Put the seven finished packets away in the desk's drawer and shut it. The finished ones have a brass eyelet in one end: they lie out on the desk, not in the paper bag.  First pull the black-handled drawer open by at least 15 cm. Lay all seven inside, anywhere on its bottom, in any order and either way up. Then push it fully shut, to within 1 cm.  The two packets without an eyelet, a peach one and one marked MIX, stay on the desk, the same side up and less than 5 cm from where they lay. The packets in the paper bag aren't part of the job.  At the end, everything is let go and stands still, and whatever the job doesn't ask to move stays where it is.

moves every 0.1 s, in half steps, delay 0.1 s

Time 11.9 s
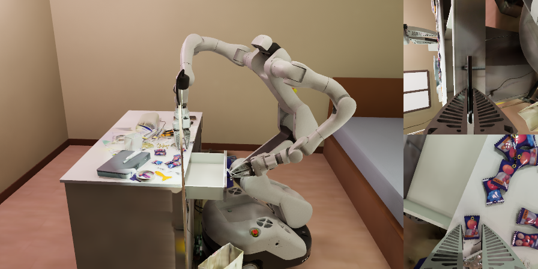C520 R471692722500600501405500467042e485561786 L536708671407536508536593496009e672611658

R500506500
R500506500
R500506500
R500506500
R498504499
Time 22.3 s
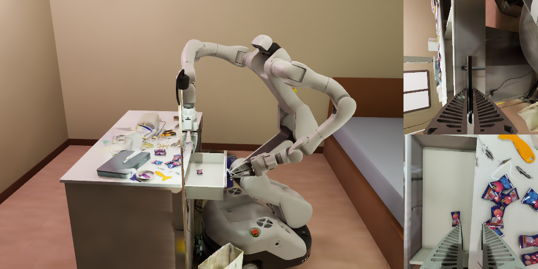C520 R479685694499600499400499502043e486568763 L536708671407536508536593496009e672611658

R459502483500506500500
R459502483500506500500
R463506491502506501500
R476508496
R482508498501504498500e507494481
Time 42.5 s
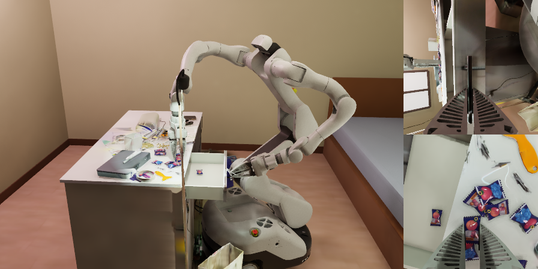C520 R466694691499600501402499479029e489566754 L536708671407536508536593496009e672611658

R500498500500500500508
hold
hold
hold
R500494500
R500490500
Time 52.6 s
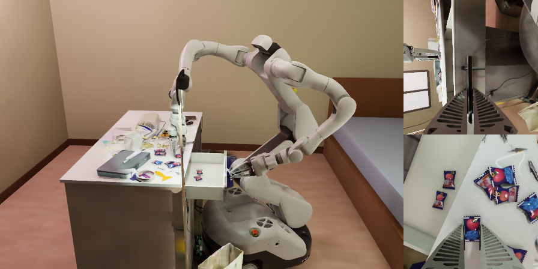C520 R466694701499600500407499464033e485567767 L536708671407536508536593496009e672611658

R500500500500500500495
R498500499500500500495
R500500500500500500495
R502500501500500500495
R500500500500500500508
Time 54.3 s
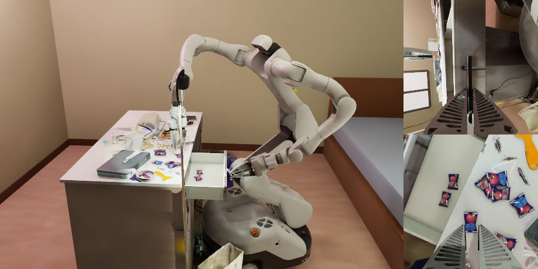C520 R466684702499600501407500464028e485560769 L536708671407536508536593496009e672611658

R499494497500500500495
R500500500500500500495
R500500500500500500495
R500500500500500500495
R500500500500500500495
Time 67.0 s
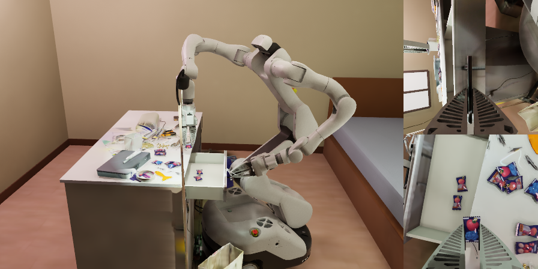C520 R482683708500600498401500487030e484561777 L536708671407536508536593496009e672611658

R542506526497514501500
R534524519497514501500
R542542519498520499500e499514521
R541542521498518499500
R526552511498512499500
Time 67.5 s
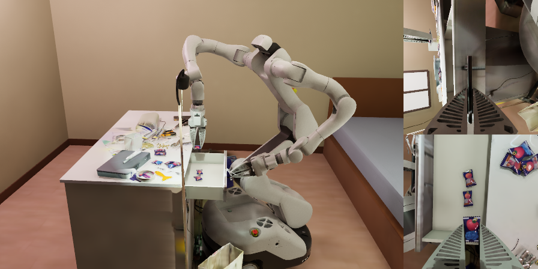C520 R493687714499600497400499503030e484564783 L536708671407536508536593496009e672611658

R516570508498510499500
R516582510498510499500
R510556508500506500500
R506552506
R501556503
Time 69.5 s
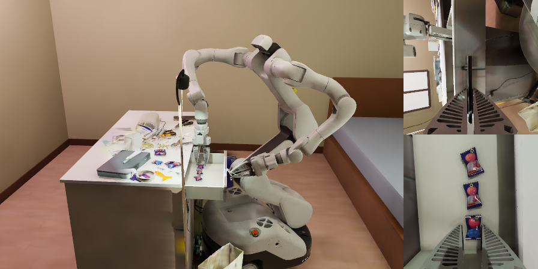C520 R498714716500600495401500511040e484583784 L536708671407536508536593496009e672611658

R497502503
R497502503
R497502503
R497502503
R497502503
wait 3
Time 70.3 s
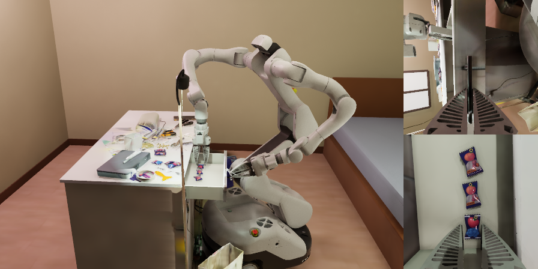C520 R497714716499600495401500511040e484582785 L536708671407536508536593496009e672611658

hold
R498454499
R497406497500504500500
R486378491495508502518
R477374487492512505519e504440542
R461396477492514505520e504458531
R448422468492516504512
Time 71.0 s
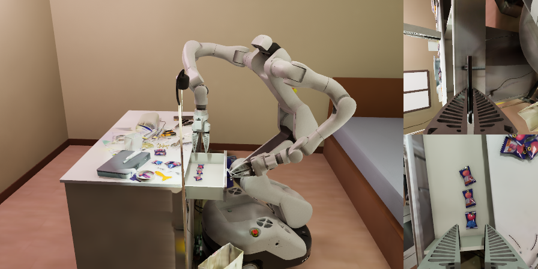C520 R496692715498600492402499518058e484571789 L536708671407536508536593496009e672611658

R437460462492514504507
R431484456492510504500
R437498456495510502500
R462502469498506499500
R466504471496506499500e497524484
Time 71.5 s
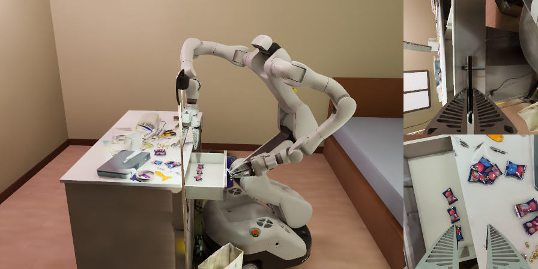C520 R480684706493599487405497530066e484568788 L536708671407536508536593496009e672611658

R454506462496508501500e498528482
R446510461496510501500
R466508471496506499500
R465506468496506499500
R454506462496508501500
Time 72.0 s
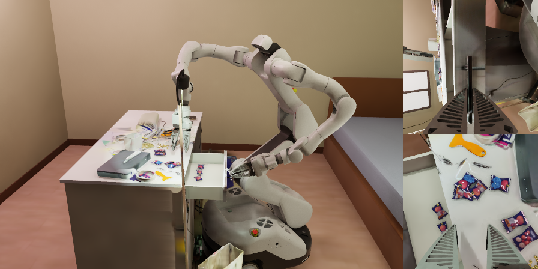C520 R467685698491598484407498537066e484572783 L536708671407536508536593496009e672611658

R445506457496508501500
R465506468496506499500
R465506466496506501500e501528475
R455506460496508501500e503532467
R452510461496510499500
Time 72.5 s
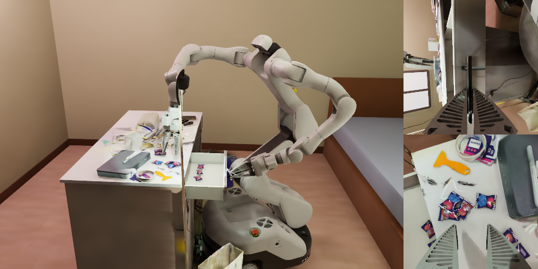C520 R454685689488597481410497544066e484576776 L536708671407536508536593496009e672611658

R468510471496506499500
R474506471496504499500
R476506472496504499500
R477504475496504499500
R484504479498504499500
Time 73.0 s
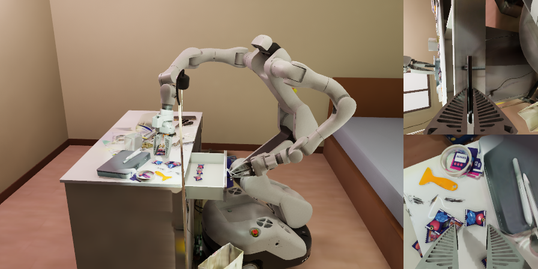C520 R443686682486597479413498549066e485580768 L536708671407536508536593496009e672611658

R490504481
R495504483498502499500
R498504489
R498504489
R497504486
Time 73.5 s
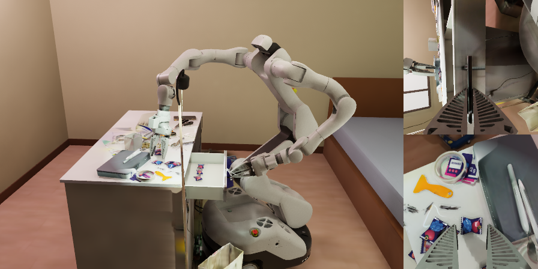C520 R439686680485596478414498552066e486581764 L536708671407536508536593496009e672611658

R500506489499502497500
R500506494
R504506495
R506506496
R509506499
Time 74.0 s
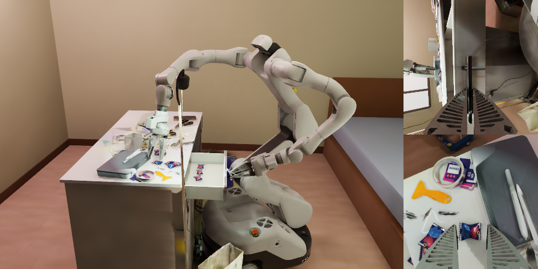C520 R437686677485596478415499553066e487582761 L536708671407536508536593496009e672611658

R509506499
R508506501
R508506501
R506504500
R504502499
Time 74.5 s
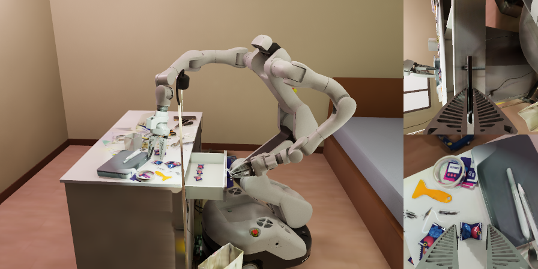C520 R438687678485596478415499553066e487582761 L536708671407536508536593496009e672611658

hold
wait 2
R503510499498502499500
R504518501497504501500
R503518503
R500516500
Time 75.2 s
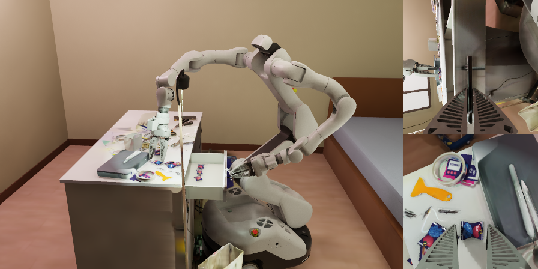C520 R439689678485596478415499553066e487583762 L536708671407536508536593496009e672611658

R498512499
R496512499
R496508499
R496510499
R496512501
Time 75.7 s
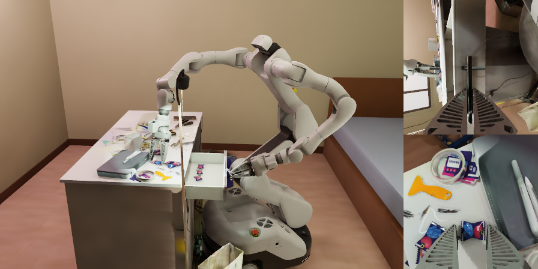C520 R439692678485596477416500554066e487585763 L536708671407536508536593496009e672611658

R497510501
R497510503
R495506502
R497504503
R497502503
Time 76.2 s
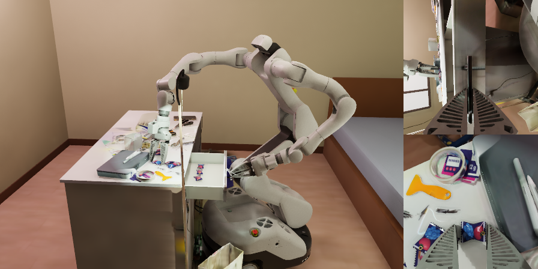C520 R439693678485596477416500554066e487586763 L536708671407536508536593496009e672611658

R497502503
R495502502
R495502502
hold
hold
hold
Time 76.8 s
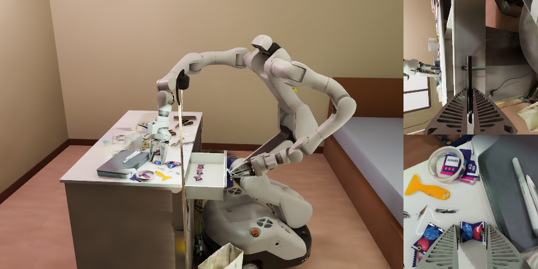C520 R439694678485596477416500554066e487586763 L536708671407536508536593496009e672611658

hold
R500502500
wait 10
R500500500500502500496
hold
R500500500500502500495
R500500500500500500495
R500500500500500500495
R500498500500500500495
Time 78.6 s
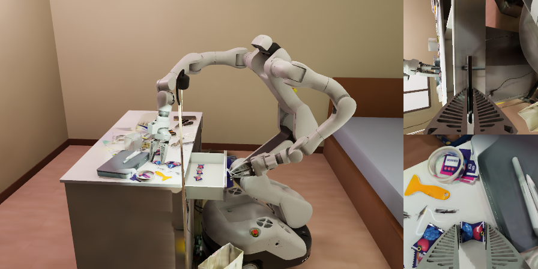C520 R439694678485596477416500554061e487586763 L536708671407536508536593496009e672611658

R500494500500500500495e503502492
R502494501500500500495
R502496501501500498495
R501498503503500499495e503500492
R502498501500500500495
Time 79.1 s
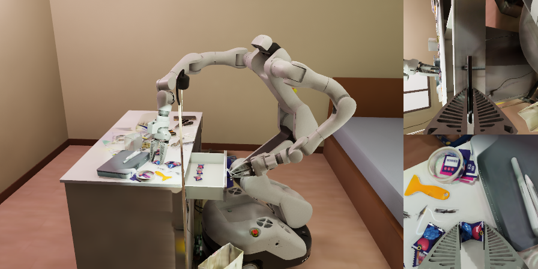C520 R438693678485596477416500555053e487586763 L536708671407536508536593496009e672611658

R503498499500500500495
R501498498500500500508
R501496498
R503498499
hold
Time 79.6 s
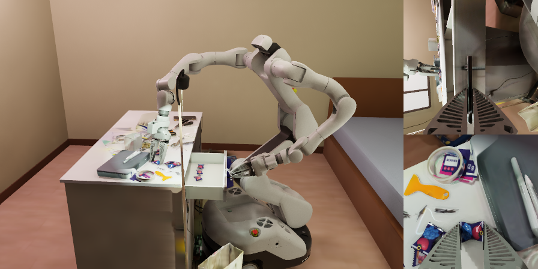C520 R439693678485596478416499554050e487586763 L536708671407536508536593496009e672611658

hold
hold
hold
R500500500
R500502500
R500504500
R500504500
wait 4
R498496499
R498490499
R498476499
R498464499
R496444499
R496432501
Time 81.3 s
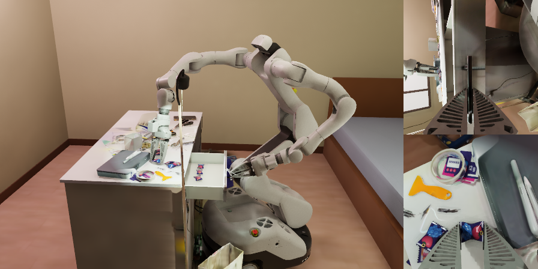C520 R439690678485596478416500554050e487585763 L536708671407536508536593496009e672611658

R496452501
R496478501
R497492501
R497494501
R497494501
R498494499
R500494500
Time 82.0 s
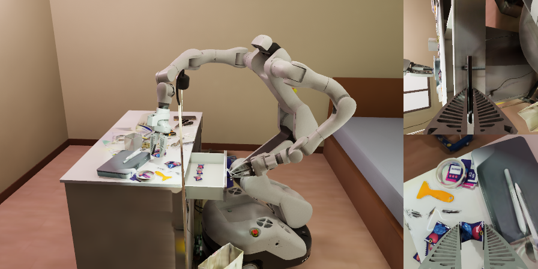C520 R439683678485596478416499554050e486581763 L536708671407536508536593496009e672611658

hold
hold
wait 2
R527502491503504499500
R556502480503506497500
R573504473504506495500
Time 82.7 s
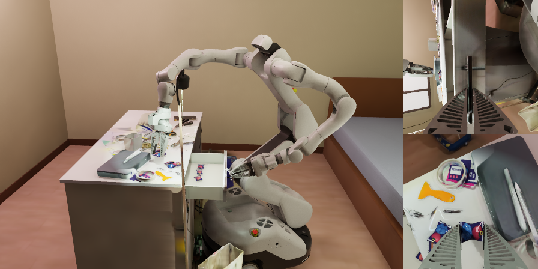C520 R442682677485597479417499556050e486580763 L536708671407536508536593496009e672611658

R551508482503504497500
R549508482503504497500
R562508476504506495500
R574510472504506495500
R550508480
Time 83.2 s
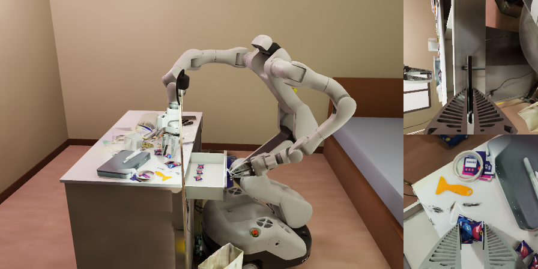C520 R456682672487598483420500561050e487581760 L536708671407536508536593496009e672611658

R551508482503504497500
R563508478506508496500
R575510474506508496500
R550512484
R550514486505504498500e508480477
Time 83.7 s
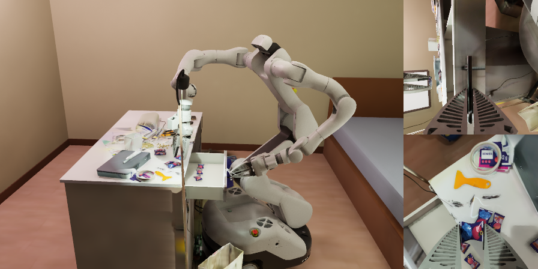C520 R471682667489599487424501565050e489581755 L536708671407536508536593496009e672611658

R561514484506506496500e512476468
R567500469505506498500
R543500482
R537524486504504499500
R543542486505508498500e518510468
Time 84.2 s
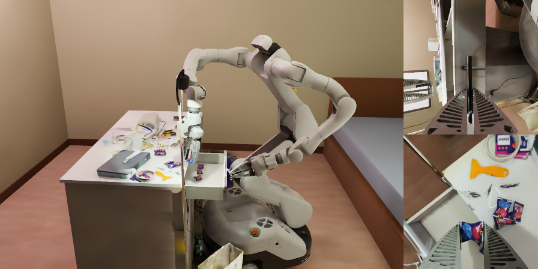C520 R484684662492599491427500568050e491579749 L536708671407536508536593496009e672611658

R545546489506508496500e518510468
R528554489503504497500
R515568493503504499500
R517584500503506497500
R515556499
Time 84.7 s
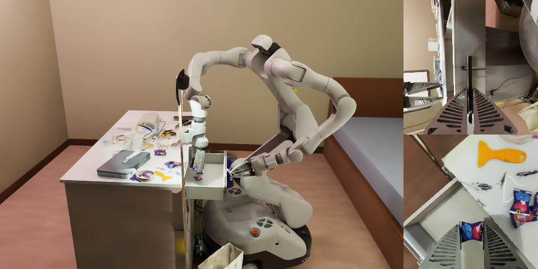C520 R491696660494600495430499572050e495584742 L536708671407536508536593496009e672611658

R508554501
R503558499
R506560502e522556491
R509550503e522550493
R513544505
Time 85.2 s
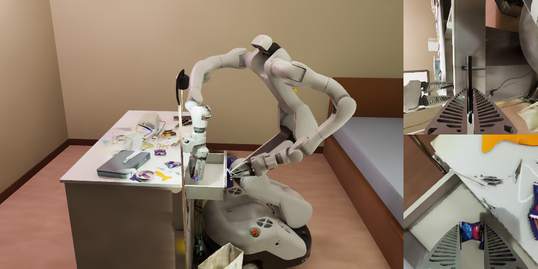C520 R491708659494600495431499573050e499593740 L536708671407536508536593496009e672611658

R507528505
R508524503
R503524503
R503524503
R505522504
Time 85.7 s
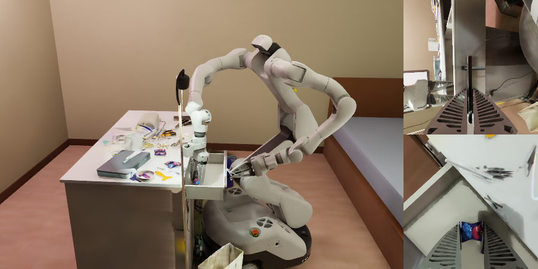C520 R492713659495600495432500573050e501598740 L536708671407536508536593496009e672611658

R504518506
R502514505503500499514e510516495
R503512503503500499512e510514495
R506504500501500498508
R506496502
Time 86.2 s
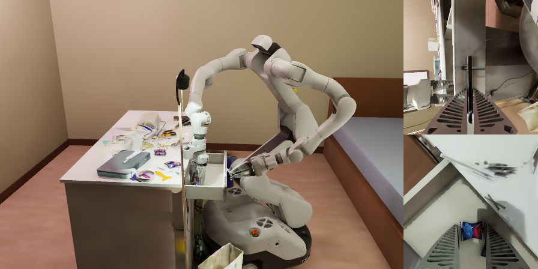C520 R492715660495600496432500573060e503600739 L536708671407536508536593496009e672611658

R504496501
hold
hold
hold
R496454499
R496408501499502502500
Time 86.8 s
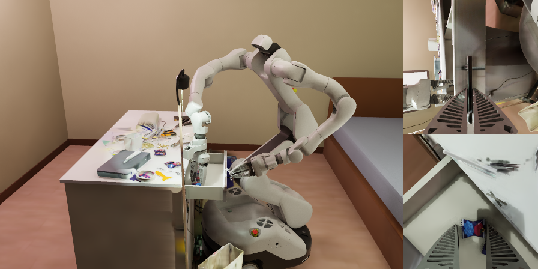C520 R493713660496600496431500573061e502599740 L536708671407536508536593496009e672611658

R483382500499506504495
R475378504499508504495
R454400509498510506495
R436424513498514506495
R426464518498516506495
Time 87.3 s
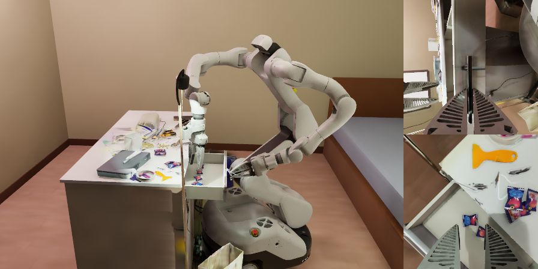C520 R489688661494600496436499577055e494585745 L536708671407536508536593496009e672611658

R422492516496514505495
R426506518496514505500e490492516
R447508517499510502500e495490509
R455504511499508502500
R461504509499508502500
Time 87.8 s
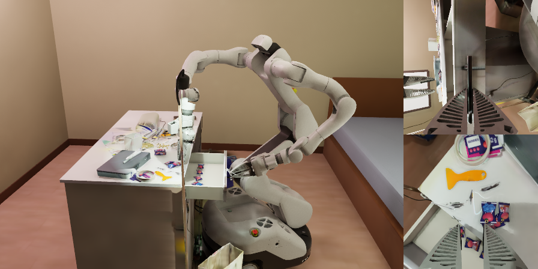C520 R473686665491599494445500583049e491581749 L536708671407536508536593496009e672611658

R464508512499506502500
R468510512499506502500
R476512513
R481512510
R486512510500502500500
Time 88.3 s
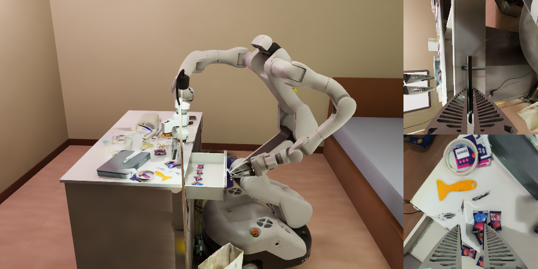C520 R465685666489599493449500586049e491582749 L536708671407536508536593496009e672611658

R488512509
R488512509502504501500
R488512509
R492512510
R495512509
